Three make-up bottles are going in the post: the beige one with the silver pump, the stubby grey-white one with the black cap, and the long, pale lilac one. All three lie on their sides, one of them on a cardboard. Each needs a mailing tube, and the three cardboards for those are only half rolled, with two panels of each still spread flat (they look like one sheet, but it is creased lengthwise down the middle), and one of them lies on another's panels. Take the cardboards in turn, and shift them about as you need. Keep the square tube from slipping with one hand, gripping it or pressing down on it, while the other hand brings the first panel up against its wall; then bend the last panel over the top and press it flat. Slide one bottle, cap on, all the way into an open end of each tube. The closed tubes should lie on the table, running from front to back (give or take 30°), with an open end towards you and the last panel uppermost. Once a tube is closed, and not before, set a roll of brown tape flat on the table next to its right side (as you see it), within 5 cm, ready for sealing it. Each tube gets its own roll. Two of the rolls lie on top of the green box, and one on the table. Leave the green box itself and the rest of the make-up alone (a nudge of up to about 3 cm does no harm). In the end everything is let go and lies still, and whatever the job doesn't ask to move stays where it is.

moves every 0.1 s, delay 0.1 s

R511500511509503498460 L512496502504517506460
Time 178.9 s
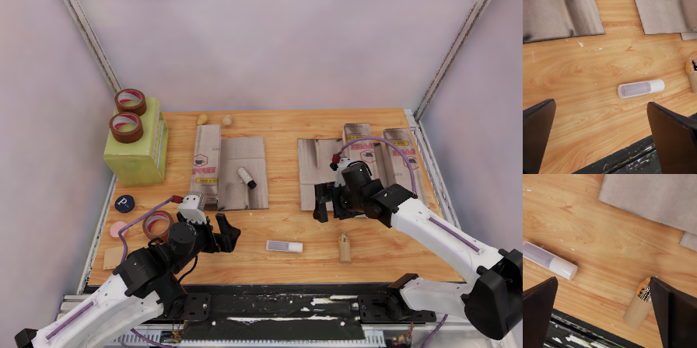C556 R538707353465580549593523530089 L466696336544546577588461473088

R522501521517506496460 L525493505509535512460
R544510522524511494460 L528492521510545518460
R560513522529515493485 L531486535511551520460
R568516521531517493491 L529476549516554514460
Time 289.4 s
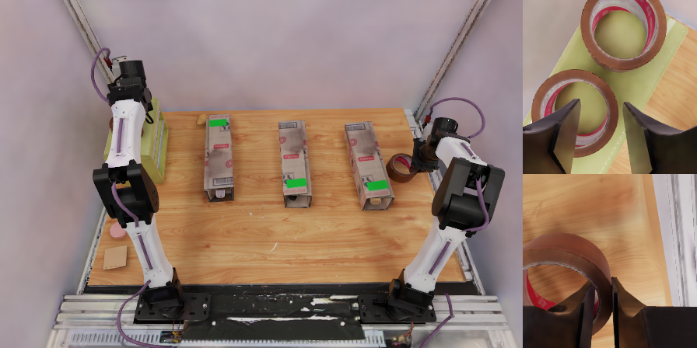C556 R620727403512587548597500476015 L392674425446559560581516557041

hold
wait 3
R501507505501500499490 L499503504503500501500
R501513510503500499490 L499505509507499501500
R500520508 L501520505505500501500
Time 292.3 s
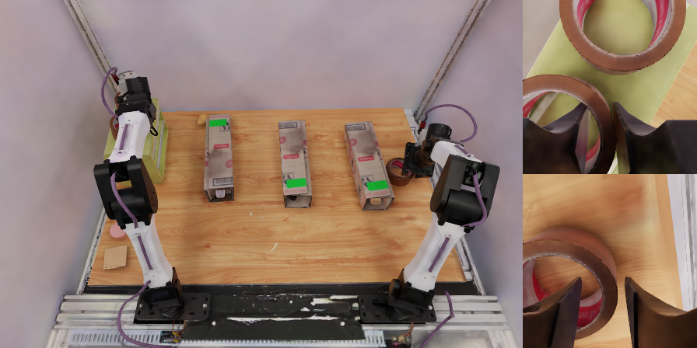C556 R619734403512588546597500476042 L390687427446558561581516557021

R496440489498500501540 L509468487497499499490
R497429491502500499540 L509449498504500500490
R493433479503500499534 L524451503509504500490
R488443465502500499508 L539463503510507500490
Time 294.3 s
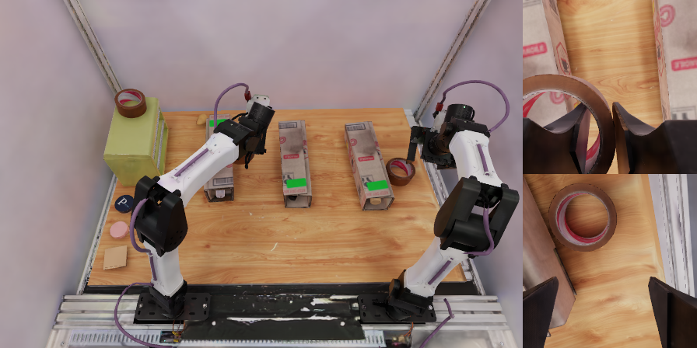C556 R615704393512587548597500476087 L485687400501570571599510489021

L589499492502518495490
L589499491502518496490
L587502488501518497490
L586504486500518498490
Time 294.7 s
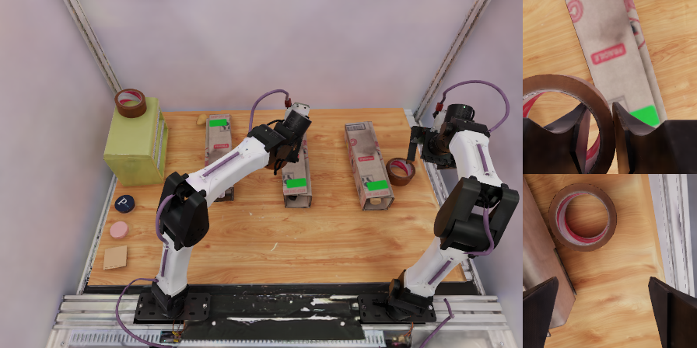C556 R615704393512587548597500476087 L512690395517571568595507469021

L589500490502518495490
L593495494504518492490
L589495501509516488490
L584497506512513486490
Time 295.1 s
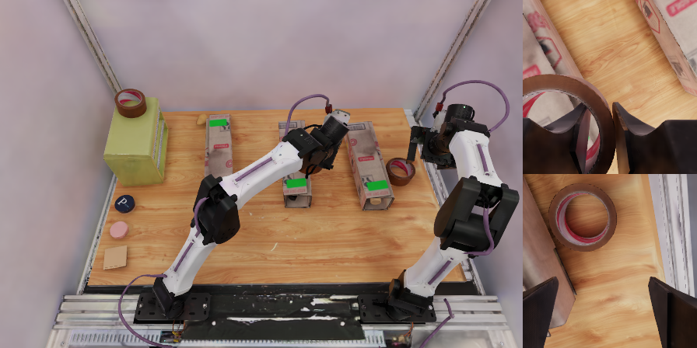C556 R615704393512587548597500476087 L542692390535570562587501451021

L556526505509509491490
L539544508508506494490
L519557507505503498490
L511553507505502498490
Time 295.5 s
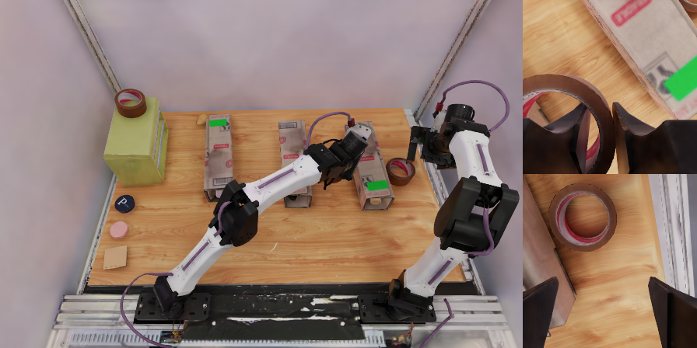C556 R615704393512587548597500476087 L556702388542568560583498444021

L511530509507502496490
L512518510507502495490
L513500511508502494490
L514491512508502494490
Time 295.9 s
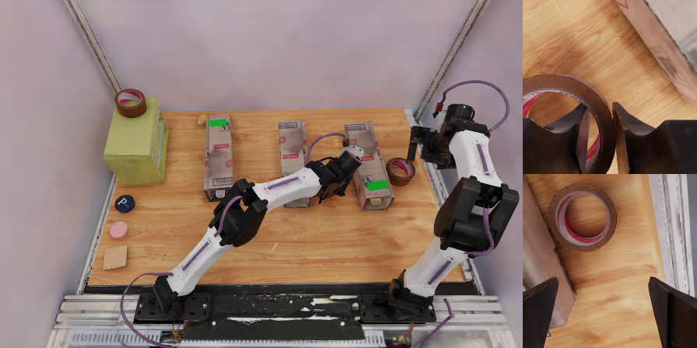C556 R615704393512587548597500476087 L554723386538573557582501443021

L514488511507502495490
L513486511507501495490
L513487510507501495490
L513487510507501495490
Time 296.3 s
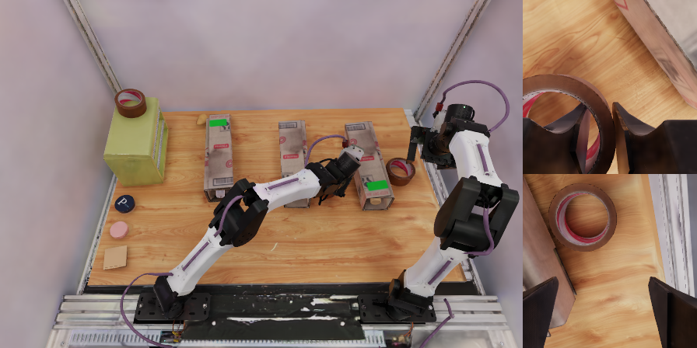C556 R615704393512587548597500476087 L554724386539572557582501443021

L511488510506501496490
L508490509505501497490
L506493507503500498490
L504497504
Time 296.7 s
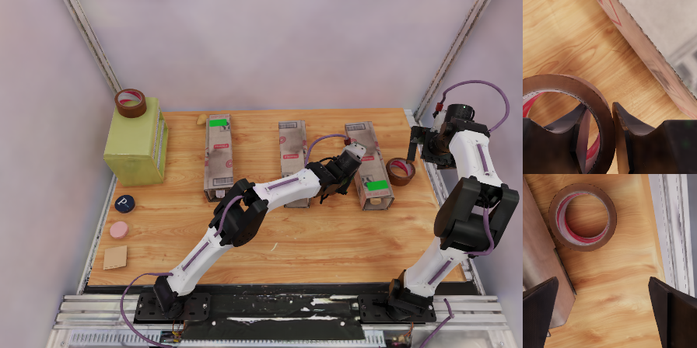C556 R615704393512587548597500476087 L556721388542569559581501442021

L501501502
L498505500
L497505500
L498503500
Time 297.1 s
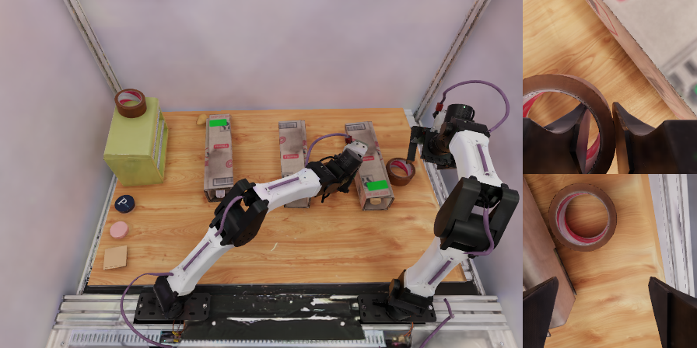C556 R615704393512587548597500476087 L558720389544567560581500441021

L498501500
hold
hold
hold
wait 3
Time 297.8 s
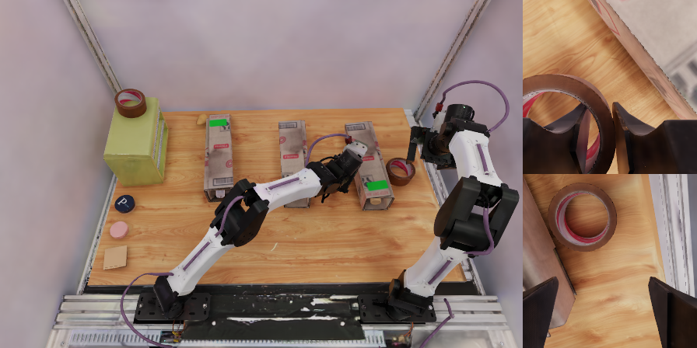C556 R615704393512587548597500476087 L558720389543567561581501442021

hold
hold
hold
hold
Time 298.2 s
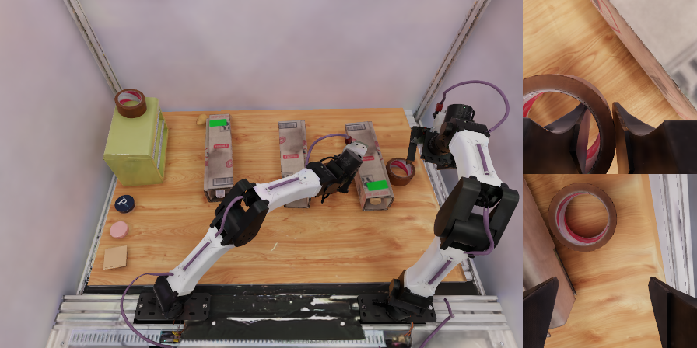C556 R615704393512587548597500476087 L557721389542567560581501442021

L505506503501500498490
L510513506503500496490
L511524506502500497490
L510533505501500498490
L504531502500500500490
L501524500500500501490
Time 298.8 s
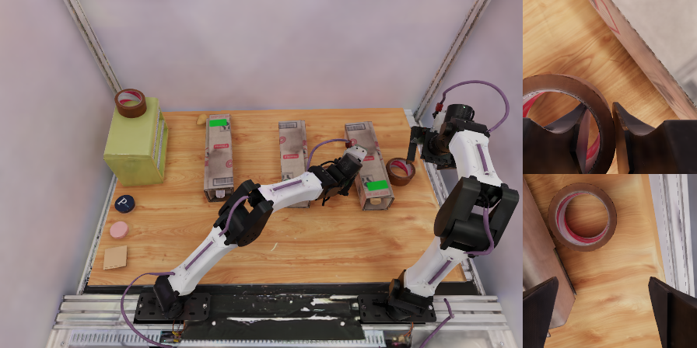C556 R615704393512587548597500476087 L559728390543567561581501442021

L501511500
L501504500
L500504500501500499522
L500505500501500499522
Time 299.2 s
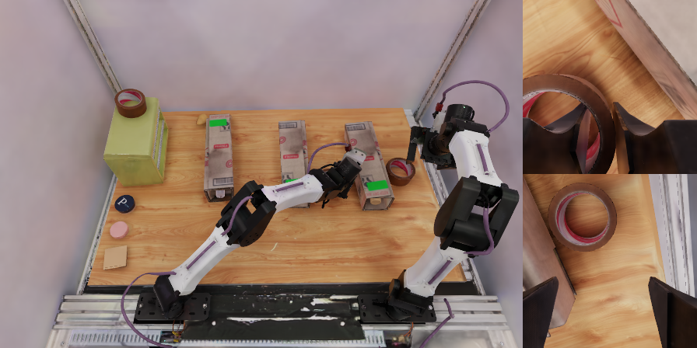C556 R615704393512587548597500476087 L559731390542568560581501442021

L499505500500500499520
L498507499
L497507498
L498505497
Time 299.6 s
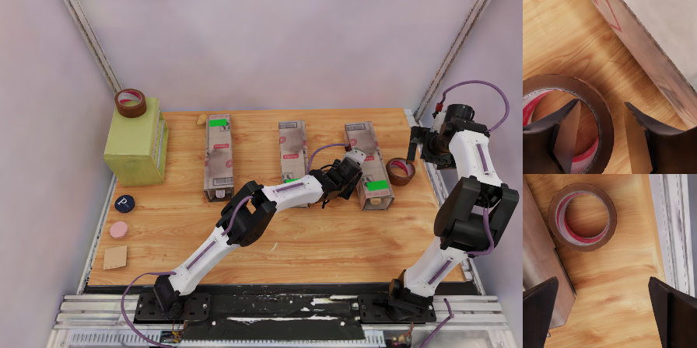C556 R615704393512587548597500476087 L560731391543566561582501442042

L500502498
L496493497498500503500
L492485496496500506500
L493463498498500504500
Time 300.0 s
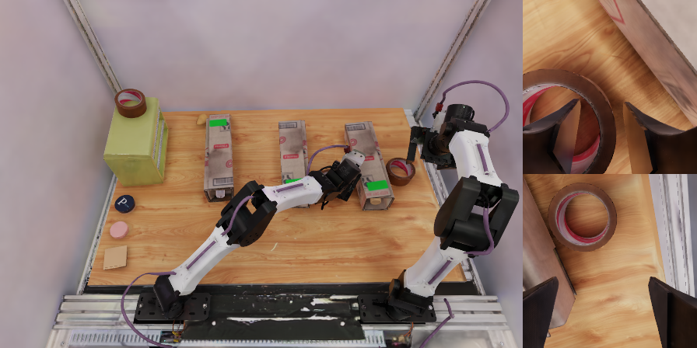C556 R615704393512587548597500476087 L559733390542568561582502442042

L494443502500499502500
L477433505501497501500
L458425508502494502500
L441418513503491502500
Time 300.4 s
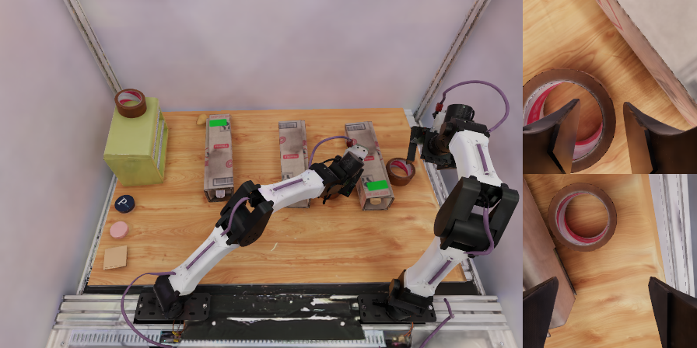C556 R615704393512587548597500476087 L557724389540570559582503442042

L431414519504489502500
L430419523505489501500
L431429522505489502500
L430444520505490502500
